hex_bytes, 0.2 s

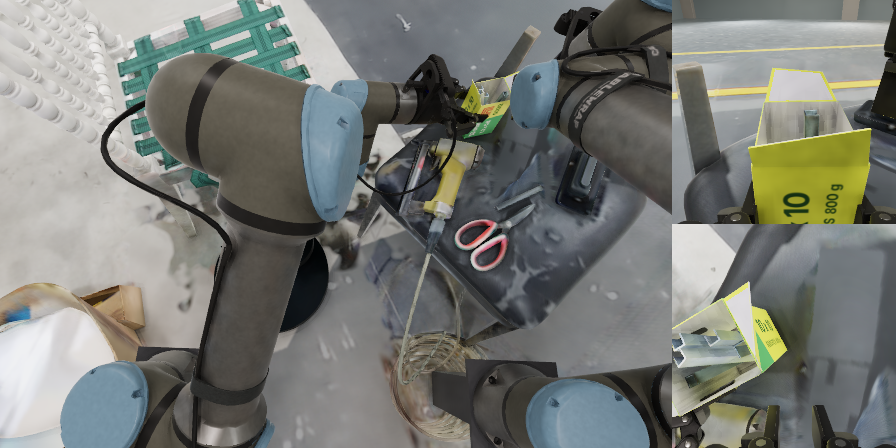R 351 636 439, -10 99 13, 95 13 -27, 24. L 284 683 494, 92 34 21, 22 0 -98, 54. Camera 759, -2 95 33, 100 2 0

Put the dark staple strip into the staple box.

6A1B039B1897480D26BBB800800800800800800D6F
